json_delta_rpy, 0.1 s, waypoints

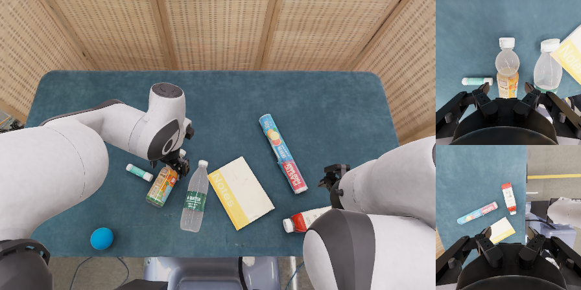R 336 -239 311, 1 1 -100, -100 -2 -2, 85. L 447 164 70, -34 13 -93, -36 -93 0, 85. Camera 251 -15 857, 35 2 -93, 8 -100 0

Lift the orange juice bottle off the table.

{"left": {"position": {"x": -9.6, "y": 2.8, "z": -40.7}, "rotation": {"roll": -0.3, "pitch": -1.0, "yaw": 0.9}}}
